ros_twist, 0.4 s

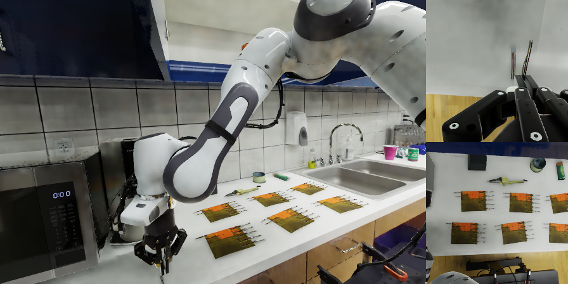R 377 460 50, 0 0 -100, 6 -100 0, 7. Camera -46 487 424, 91 -39 -13, -40 -91 -5

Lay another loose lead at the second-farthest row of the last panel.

twist: {linear: {x: 0.034, y: -0.040, z: 0.000}, angular: {x: -0.01, y: 0.00, z: -0.52}}
gripper: {position: 0.000}
